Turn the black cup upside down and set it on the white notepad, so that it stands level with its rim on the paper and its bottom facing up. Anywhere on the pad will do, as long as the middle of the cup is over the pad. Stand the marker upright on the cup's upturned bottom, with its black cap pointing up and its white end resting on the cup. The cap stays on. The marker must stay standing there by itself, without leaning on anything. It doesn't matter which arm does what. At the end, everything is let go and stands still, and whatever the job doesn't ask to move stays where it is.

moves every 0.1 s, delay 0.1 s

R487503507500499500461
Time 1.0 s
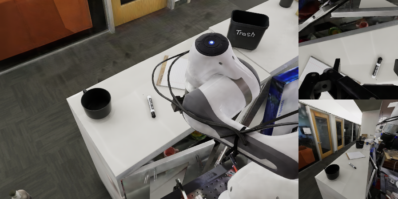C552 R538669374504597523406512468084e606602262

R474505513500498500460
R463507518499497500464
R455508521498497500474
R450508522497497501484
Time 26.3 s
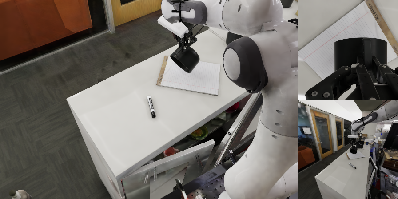C552 R537687467504600502434501575013e569592354

R497513478518492483490
R498514478518492484490
R498516478518492484490
R498517479518492485490
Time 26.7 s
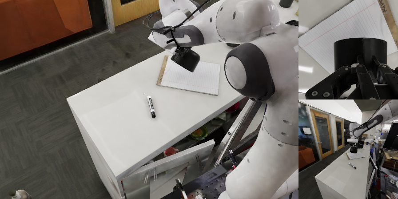C552 R536690463523595521429501571013e567589347

R499519479519491485490
R499521480519491486490
R500523481518491486490
R500524481518491487490
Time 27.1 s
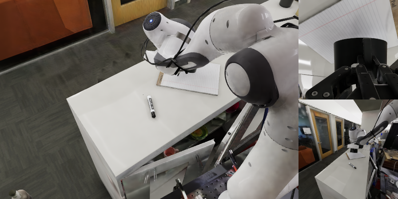C552 R535696461538583542425501566013e565588343

R500526483518491487490
R500529485518491487490
R500533487517492487490
R502534489516493487490
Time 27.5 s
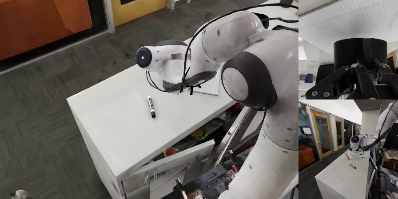C552 R535702457544565561420499560013e563588342

R501528491511495490490
R501525493509496492490
R502520495507496493490
R503516496505497494490
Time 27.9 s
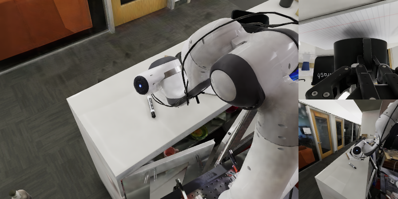C552 R535709456547552572417498556013e557591345

R503515495502498495490
R503513494500499496490
R503513495499499497490
R502513495499499497490
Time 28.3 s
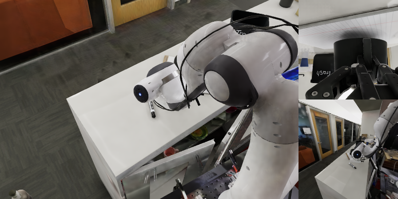C552 R535712456547547574416498555013e555593347

R502513496499498497490
R502513496499498497490
R502513496499499497490
R502513496498499498490
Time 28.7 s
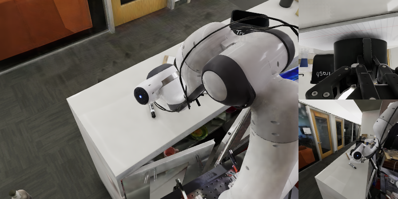C552 R535714456547547575416497554013e554594348

R501511496498499498490
R501509497498499498490
R500507497498499498490
R500507497498498498490
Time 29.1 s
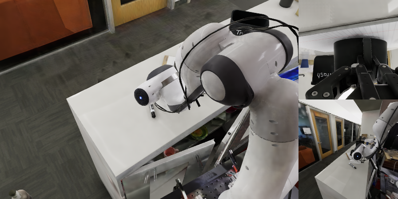C552 R536716455547547575416497555013e554594348

R500507497498498497490
R500507497498498497490
R500506497498499498490
R501505497
R501505498
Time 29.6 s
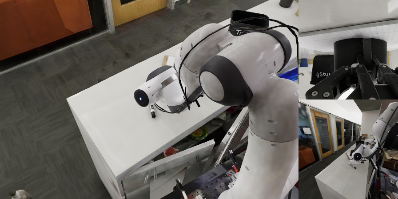C552 R535716455547546575416498554013e553594348

R501504498
R501504498
R501504498
R501504498
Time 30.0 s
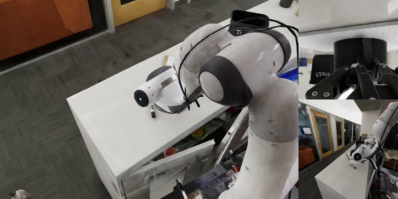C552 R535716455547546575415500553013e553594348

R501504498
R501503498
R501503498
R501503498
R501503498
R501503498
R501502498499500500532
R501500498499500500532
R501500498499500500530
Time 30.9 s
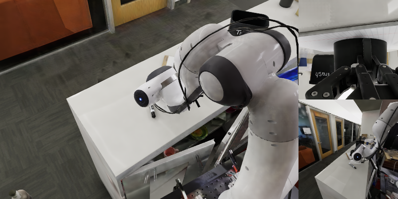C552 R535717455547547575415500553018e553595349

R500494501501500500522
R491486491501498501513
R483480479500495502500
R482477477500495502500
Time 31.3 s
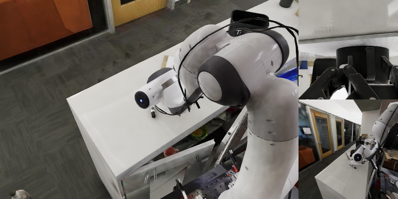C552 R535720453547549574415501553045e553595349

R478473468498489503500
R477471463496485504500
R482471468497485503500
R482469467496482502500
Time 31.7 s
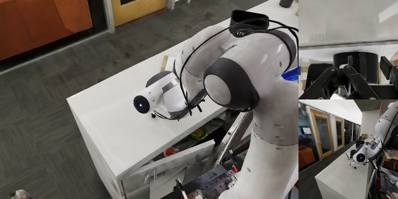C552 R529720444539555574411501546045e555591344

R481471465495478502500
R478473462494475502500
R478473461493474502500
R480474462493474502500
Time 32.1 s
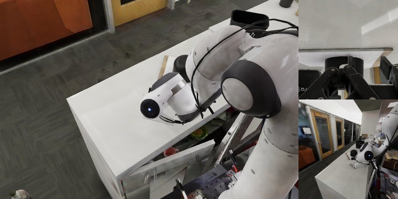C552 R522719433521563574404500527045e561586337

R481475463493474501500
R481478464494476500500
R483480467495478500500
R485482474497481499500
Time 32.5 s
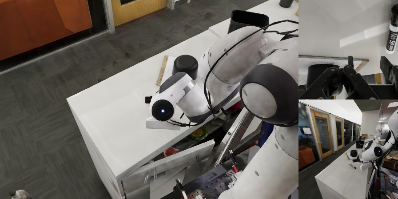C552 R514717421502573569400499504045e568583330

R488487482499485499500
R490490489500489499500
R491492493501491499500
R491493496502492499500
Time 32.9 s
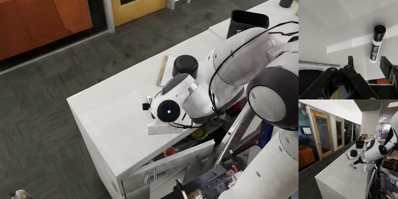C552 R510718413493577564400499491045e570582328

R491493498503493499500
R491494499503494499500
R490495499503494499500
R490496499503494499500
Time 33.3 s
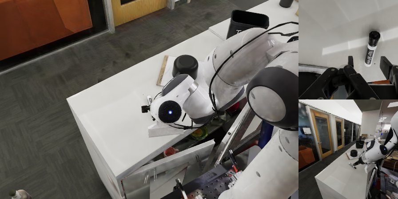C552 R508719411491578562401499487045e570582328

R489496500503494499500
R490495502503495499500
R491493504504496500500
R492491506504497500500
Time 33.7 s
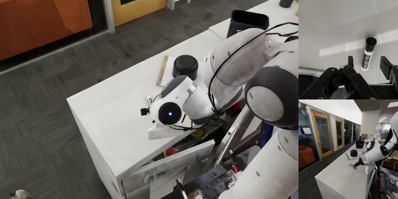C552 R507720409490579561401499484045e569583329

R492490507504497500500
R492490507504498500500
R492489507504498500500
R494490507504498500500
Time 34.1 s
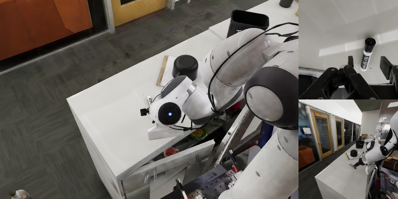C552 R506720409489579561401499483045e569583329

R497492506504498500500
R500495504503499500500
R502497502
R502498501
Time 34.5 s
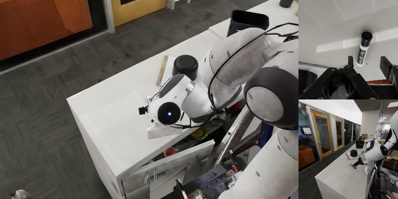C552 R505719411487577562402500480045e569583329

R502498500
R502498499
R502498499
R502499499
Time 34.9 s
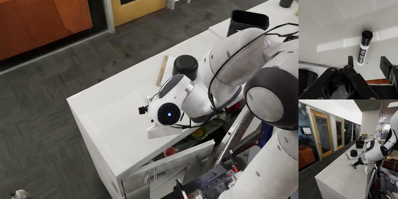C552 R505718411488577563402500481045e569583329

R502499499
R502500499
R502500499
R502500499
R502500499
hold
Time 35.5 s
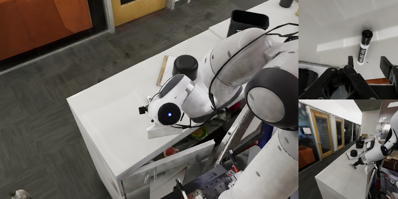C552 R505718411487576563402500481045e569583328

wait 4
R498508506
R496513511
R495518515
R492521517
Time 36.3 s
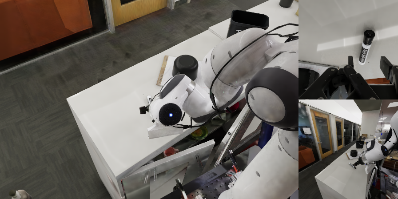C552 R506718411487576564402500481045e569583329

R491522517
R491519513
R491518512
R492516511
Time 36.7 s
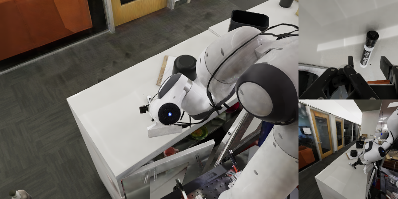C552 R505721414488576564402500481045e566584332

R492516511499499500500
R493516512
R493517512
R493515510
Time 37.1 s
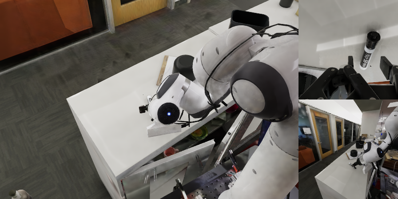C552 R505723416487576564402500481045e564585335

R493513507
R493511505
R494510504
R494509504
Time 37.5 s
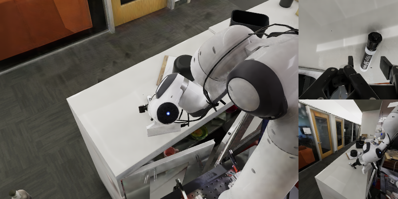C552 R504725417488576564402500481045e563586336

R495509504
R495509504
R496507502
R497505501
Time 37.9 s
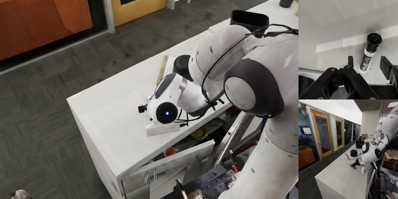C552 R504726418488576564402500481045e562587338

R498502500
hold
R500498498
R501497498
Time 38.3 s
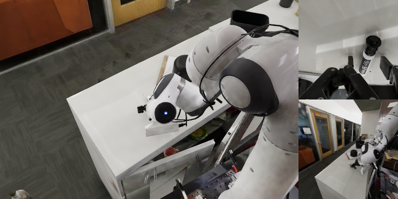C552 R503728419488576563402500481045e560588339

R501497498
R501497499
R501497499
R502497500
R502497500
R502497500
R502497500500500500460
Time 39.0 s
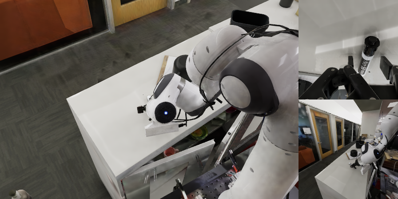C552 R503728418487577563402500480045e560587339

R502498499500500500460
R502499499500500499460
R502500499500500499468
R502501499500500499477
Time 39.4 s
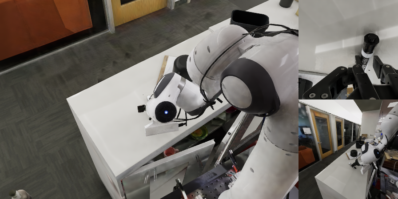C552 R502727419487576563402499480019e561587339

R502501499500500499484
R502501499500500499484
R502501499500500499484
hold
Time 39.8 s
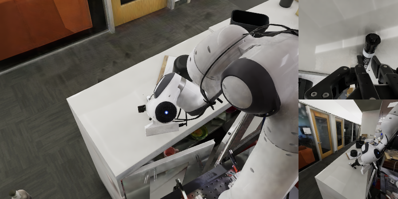C552 R503727418487576563402499480016e561587339

hold
hold
hold
R501485502497504499490
R501470503493507499490
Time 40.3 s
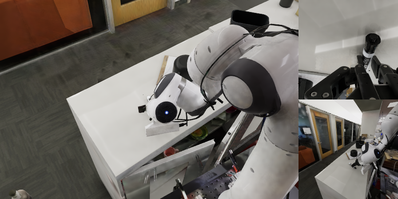C552 R503727418488577563402500481016e562587338

R501461505490510499490
R500463505491508500490
R501465505491508500490
R502475502492507500490
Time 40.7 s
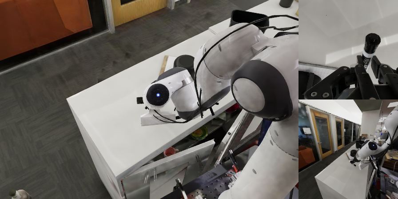C552 R503718420496583556400500491016e565585334

R504476505489510500490
R507474509486514499490
R507472512483516500490
R504470515482517500490
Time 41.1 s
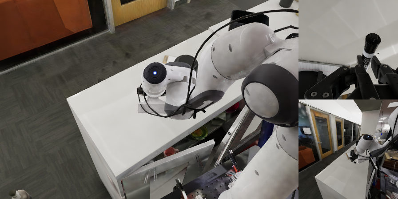C552 R506711422501590544400499504016e569583330

R501471517482517501490
R500474519482518502490
R500477522482518503490
R502480525482518504490
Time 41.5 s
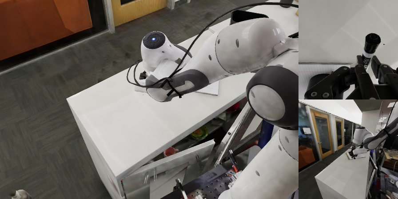C552 R509702426504597526403498523016e570582329

R502484528481519504490
R503487530481519505490
R503489532481519506490
R503491533482519507490
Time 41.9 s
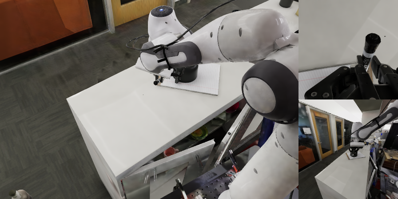C552 R512696431501600507409498542016e569583333

R504491534482519508490
R505492534482519509490
R507492534482519510490
R508493534483519510490
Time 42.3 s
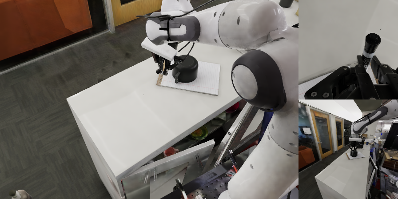C552 R516691438489599490420497560016e568586340

R510494534483519511490
R511494533484519512490
R513495533485519513490
R515496533485519513490
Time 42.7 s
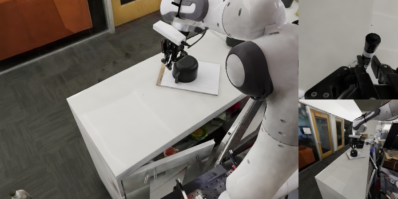C552 R521688446473594480434497575016e569589348

R517497532486519514490
R518499532486519514490
R520500532487518515490
R522501532488518516490
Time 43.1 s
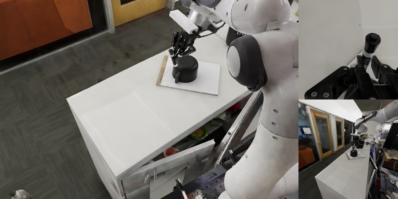C552 R528685454453585477451497587016e572593355

R524503532489518516490
R524504529490516515490
R519505524491512512490
R514508520493509508490
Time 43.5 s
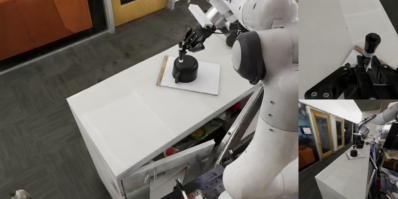C552 R537684461435573481469496595016e577596361

R510510518494506506490
R507511515495504504490
R505510513495503503490
R505510512495502503490
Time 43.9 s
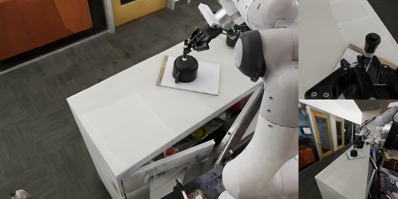C552 R542686465428568485476497597016e580598364

R505509511495502502490
R505509511495502502490
R505509510496502502490
R505509510496501502490
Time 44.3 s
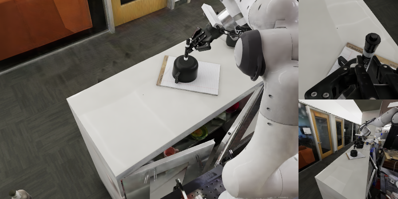C552 R544687468426566486479497598016e581599365

R502508508496501502490
R500507506496500501490
R498507505496499501490
R498506504496499500490
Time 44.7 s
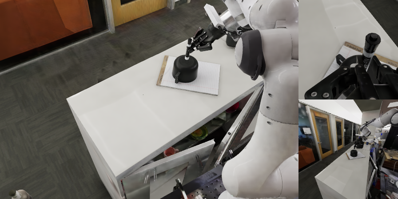C552 R545687469425565487481497598016e582600366

R498506504496499500490
R498506504496499500490
R498506504496500500490
R499505503496501499490
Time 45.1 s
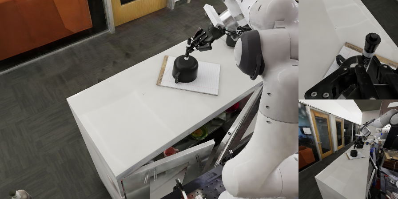C552 R545688469425564486479497598016e582601368

R500503502497501499490
hold
R500498500
R501498499
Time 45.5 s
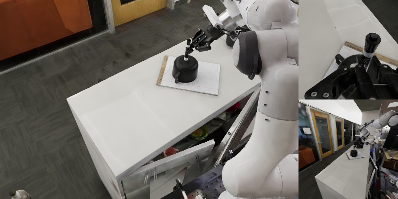C552 R545689470425564484480500598016e582603370

R501498498
R501500497
R500500497
R500500497
R500500497
R500500497
R500504497
R500507497
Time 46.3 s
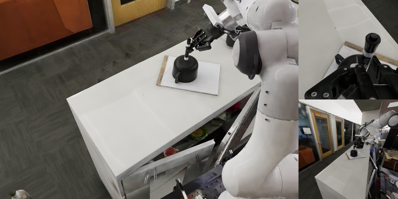C552 R545689470425564484480501598016e582603370

R499506498
R499509498
R499510499
R499511500
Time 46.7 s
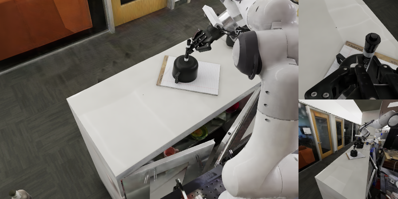C552 R545690470425564484480502598016e582603370

R499512501
R499514503
R500512503
R500511504
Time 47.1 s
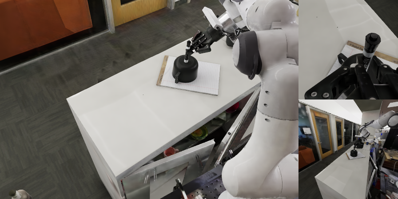C552 R545691469425564483480503598016e582604370

R500509505503500500490
R500508505503500500490
R500508505503500500490
R500508505503500500490
R500508505
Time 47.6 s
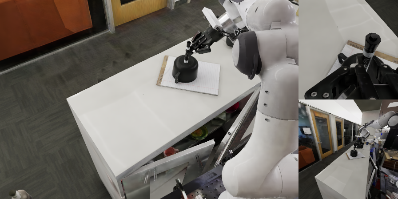C552 R545692469425564483480503598016e582604370

R500508504
R500508504
R500508504
R500508503
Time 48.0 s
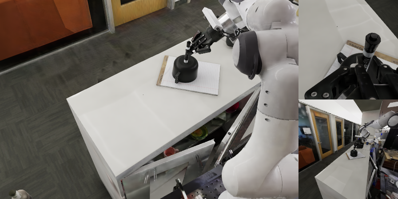C552 R545692469425564483479501598016e582604370

R500508503
R500508503
R500505503
R500501503
R500501503501501500529
R500501503501501500529
R500501503501501500528
R499499501500500500519
